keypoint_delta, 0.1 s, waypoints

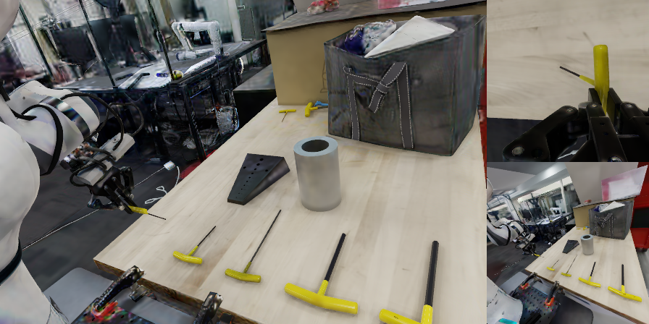R -374 418 656, 25 96 14, -53 25 -81, 13. Camera 505, -10 47 88, 98 20 0

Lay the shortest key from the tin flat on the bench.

R516537470463516459475502480
